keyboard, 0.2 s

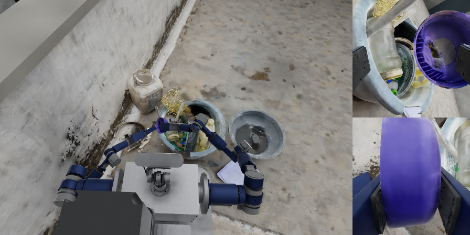R -54 1129 646, -55 70 45, 83 49 26, 33. L -140 1165 633, 72 28 63, 48 -86 -16, 86. Camera 1554, 2 85 53, 100 -2 0

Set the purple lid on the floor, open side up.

R> x33 L> x5
